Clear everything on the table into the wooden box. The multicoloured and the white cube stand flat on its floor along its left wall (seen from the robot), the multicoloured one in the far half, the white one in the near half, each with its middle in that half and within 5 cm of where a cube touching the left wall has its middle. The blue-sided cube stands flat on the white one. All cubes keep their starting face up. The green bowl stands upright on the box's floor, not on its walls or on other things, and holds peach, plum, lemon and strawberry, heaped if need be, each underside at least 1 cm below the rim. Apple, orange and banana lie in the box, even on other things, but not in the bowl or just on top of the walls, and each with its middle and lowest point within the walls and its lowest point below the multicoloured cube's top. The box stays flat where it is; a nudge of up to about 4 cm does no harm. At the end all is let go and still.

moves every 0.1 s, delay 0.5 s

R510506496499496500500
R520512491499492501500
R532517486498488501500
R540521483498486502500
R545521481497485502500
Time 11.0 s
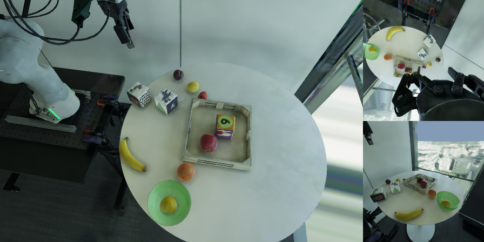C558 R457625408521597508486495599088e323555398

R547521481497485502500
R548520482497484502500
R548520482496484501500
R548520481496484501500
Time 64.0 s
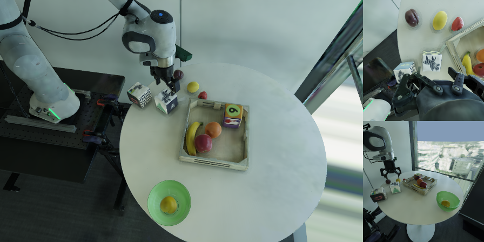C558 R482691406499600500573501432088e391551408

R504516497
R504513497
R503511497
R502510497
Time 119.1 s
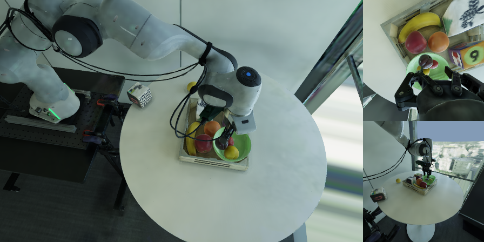C558 R547696354503600501555498584077e435593386

R467485539497501501500
R467484539497500500500
R468483538497500500500
R468483537497501500500
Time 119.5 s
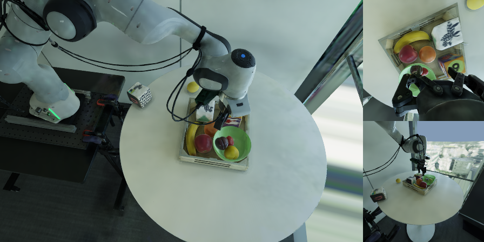C558 R541693368500600502553498585088e431584392

R468483537497501500500
R469484537497501500500
R469484537497500500500
R470485536496500500500
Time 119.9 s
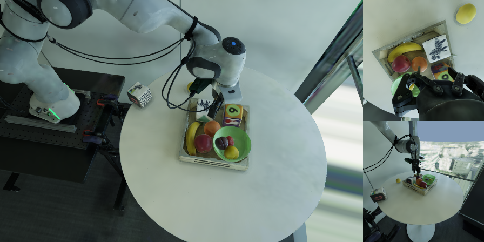C558 R536694382500600503552498586088e427579397

R471485536496501500500
R471485536497501500500
R472484535497501500500
R472484534497500500500
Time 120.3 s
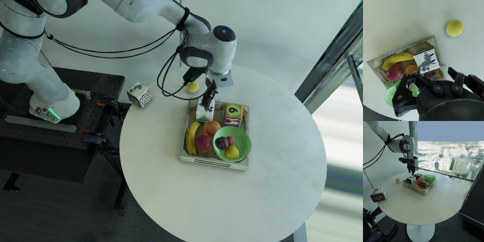C558 R531693395500600503551498586088e424574402

R473484532497500499500
R478485521497501499500
R479485518497501499500
R481485514497501499500
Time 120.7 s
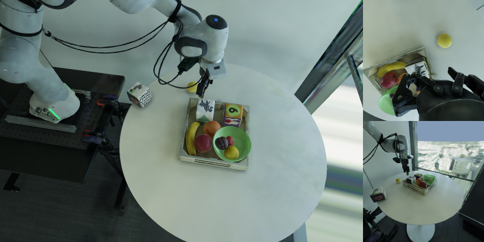C558 R526693408499600502550498587088e420571406

R482486513497501499500
R484486511497502499500
R485486509497502499500
R486486506497502499500
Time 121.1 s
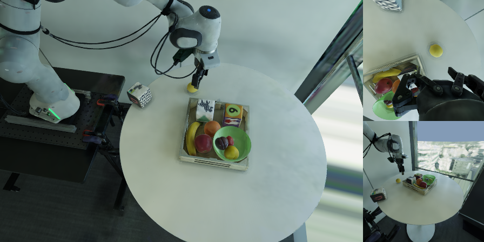C558 R521693420499600503548498588088e418568410

R487485504497501499500
R488485503497501499500
R488485503497501499500
R488486503497501499500
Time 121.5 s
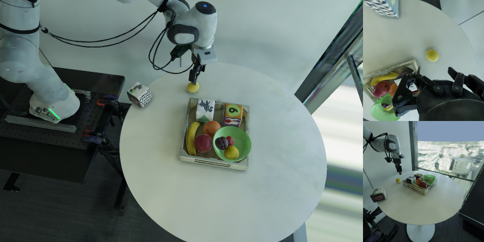C558 R518693426499600503548498588088e416567411

R489486501497502499500
R490486499497502499500
R491486496497502499500
R492486495497501499500
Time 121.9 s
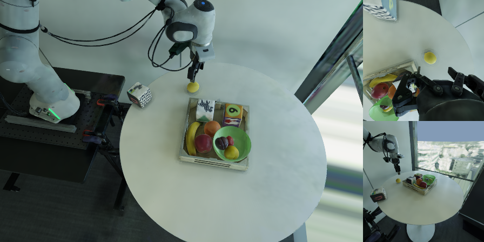C558 R517693429499600503548498588088e415567412

R492486494497501499500
R492487495497501499500
R493490497
R495495498
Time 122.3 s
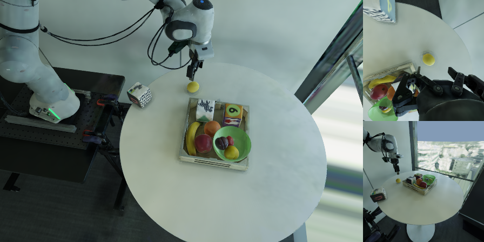C558 R516693431499600503548498588088e415567413

R498499498
R501502498
R502503498
R503502499
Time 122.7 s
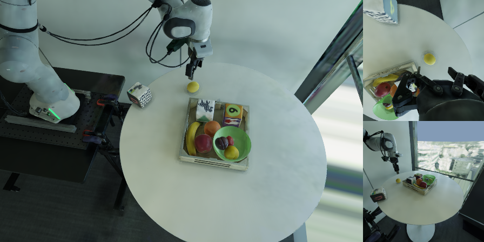C558 R515690430500600500548500588088e413565412

R503502500
R503502501
R503502501
R503502501
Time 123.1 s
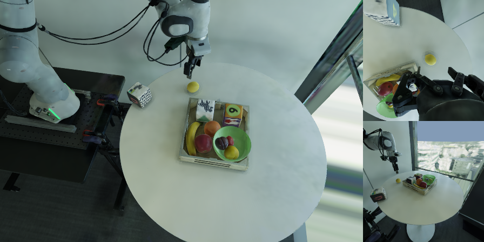C558 R514689430500600500549501587088e411563412

R503502501
R503502501
R503501501
R503501500
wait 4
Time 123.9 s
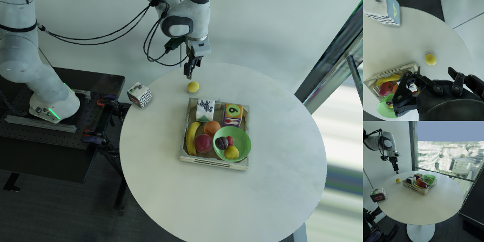C558 R514689430500600499549501587088e411564412

hold
hold
R499510500
R500520501
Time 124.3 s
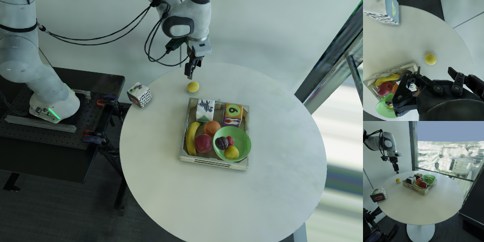C558 R514690430500600499549501587088e412564413

R501531501
R503538502
R505542503
R506541504
R506530505502500498500
R506525506503500498500
R506520506503500498500
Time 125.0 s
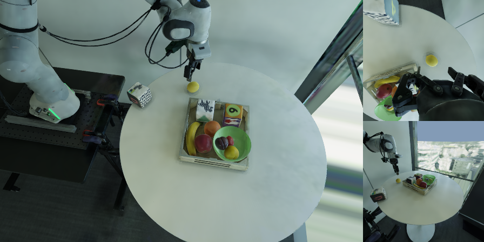C558 R513695429498600498549502587088e414566413

R505518506503501498500
R505517506504501498500
R504513506504501498500
R503512506504501498500
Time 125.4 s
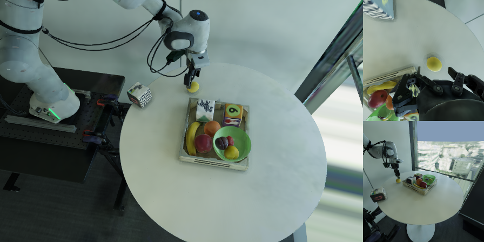C558 R513706429498600497548504587088e419571415

R502510505504500498500
R502510505504500498500
R501510505504501498500
R500510505504501499500
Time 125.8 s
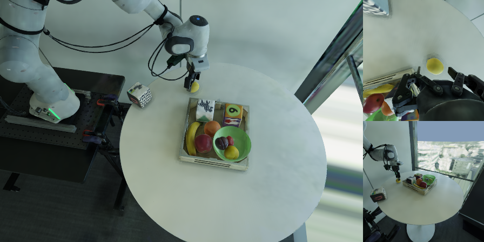C558 R514711429498600497548504587088e421574416

R501507505504501499500
R501505505504501498500
R503502505504501498500
R503501505504501498500
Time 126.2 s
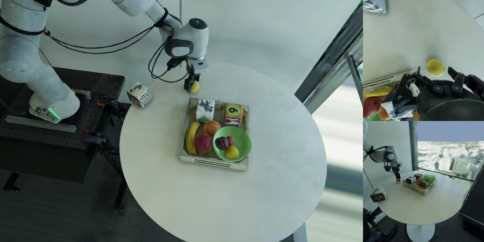C558 R514714429498600497548504588088e422575416

R502501505504501498460
R502501505504501498460
R501501503503500499460
R499501501502500500460
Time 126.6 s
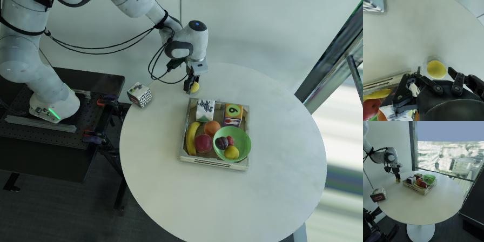C558 R513716429498600497548504587088e423576416

R498501500501500500460
R498501500500500500460
R498501500500500500460
R497501500500500500460
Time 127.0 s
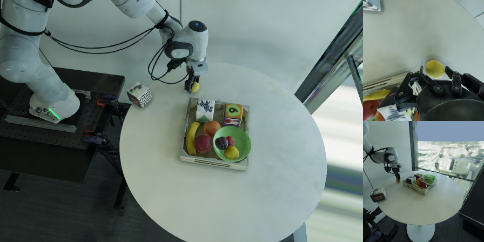C558 R514716430499600499549501587069e423576416

R497501500
R497501500
R497501500
R497501500
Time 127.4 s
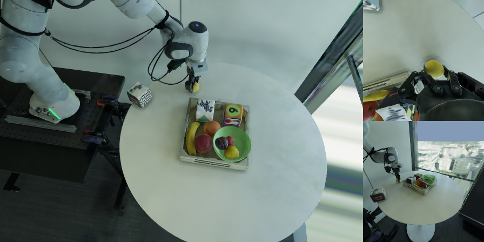C558 R515716430499600500549500587055e423576415

R497501500
R497501500
R497501500
R497501500
R497501500
R497501500
R497501500
R497501500
R497488500
R497474500
R498453500
R497433499
R498425489499499500490
R499424479498498500490
R502440466496497499490
R504456458495496499490
R506473454495496499490
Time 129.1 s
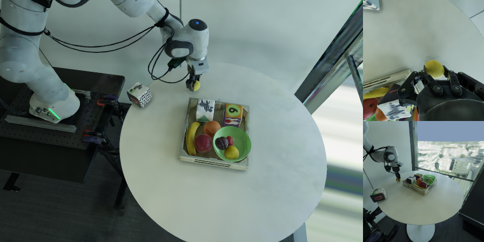C558 R516711431501600501549499587055e422574415

R508484453495496500490
R511489454495496499490
R515490455495496499490
R520489456495496498490
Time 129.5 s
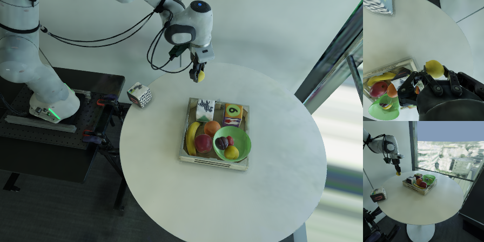C558 R520692427505600502548496588055e415567412

R524489456496496497490
R527491456496495496490
R528493456495495496490
R529495457495496496490
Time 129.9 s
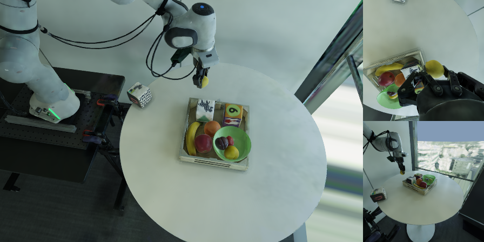C558 R523689414507600500545497589055e414565408

R529496457495496496490
R530495457496496496490
R530495457496496496490
R530495457496496497490
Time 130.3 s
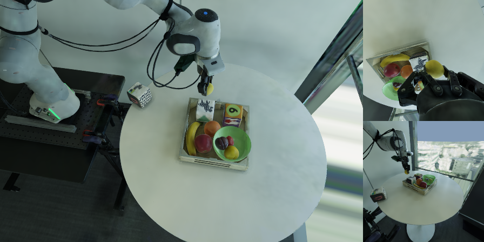C558 R528687401510599499541497591055e416566404

R530495458496496497490
R531495459497496496490
R531495460497496496490
R531495461498496496490
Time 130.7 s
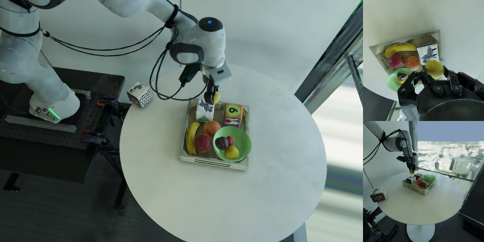C558 R534686389515599497538497593055e418568400

R531495462498496496490
R532495462498496496490
R532495462498497496490
R533495462498497496490
